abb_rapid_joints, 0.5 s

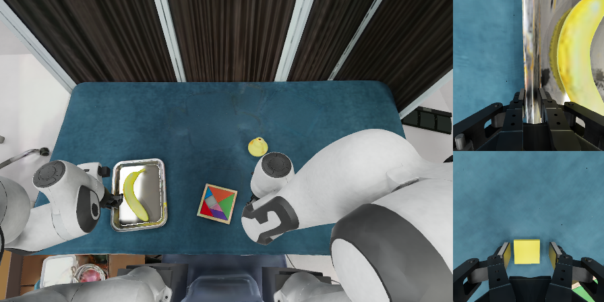R joints 10 9 10 -166 -11 175 116, 303 -118 20, -1 1 -100, -76 65 1, 51. L joints 6 -1 24 -174 9 172 -34, 259 388 43, -1 1 -100, 17 -99 -1, 16. Camera 104 -12 877, 40 1 -92, 3 -100 0
T_ROB_R: MoveAbsJ [10.4,8.8,10.0,-166.2,-11.1,174.6,116.4], vmax, fine, tool0;
T_ROB_R: g_MoveTo 50.6;
T_ROB_L: MoveAbsJ [6.2,-1.0,24.2,-173.7,8.9,172.0,-33.5], vmax, fine, tool0;
T_ROB_L: g_MoveTo 15.6;

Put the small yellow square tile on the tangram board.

T_ROB_R: MoveAbsJ [12.5,9.5,8.0,-165.2,-11.6,174.3,117.0], vmax, fine, tool0;
T_ROB_R: g_MoveTo 46.9;
T_ROB_L: MoveAbsJ [-32.4,-15.9,66.7,-175.4,55.6,161.9,-72.9], vmax, fine, tool0;
T_ROB_L: g_MoveTo 0.2;
